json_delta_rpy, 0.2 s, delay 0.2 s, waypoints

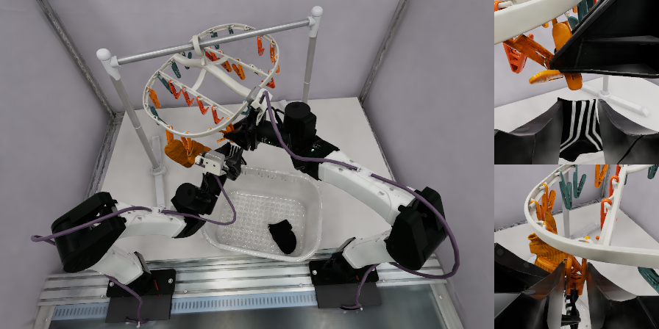R 310 7 338, 44 90 -2, 90 -44 -2, 19. L 296 7 281, 83 -43 35, -46 -89 -2, 36. Camera -174 -26 881, 56 -1 -83, -5 -100 -3

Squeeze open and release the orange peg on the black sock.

{"right": {"grip": 0.00}, "left": {"position": {"x": -0.9, "y": 0.3, "z": 12.0}, "rotation": {"roll": -0.3, "pitch": 0.0, "yaw": 0.1}, "grip": 0.00}}
